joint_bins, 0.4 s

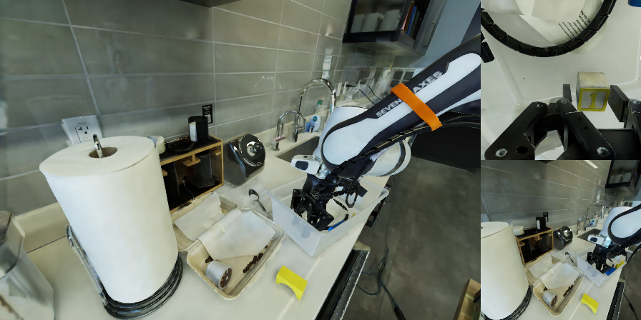R joints 35 1 -22 -145 27 149 -85, 453 134 33, 2 26 -97, -96 27 5, 46. Camera 235 512 453, 72 -52 -46, -58 -82 3

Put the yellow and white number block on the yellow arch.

128 128 128 128 128 128 128 8
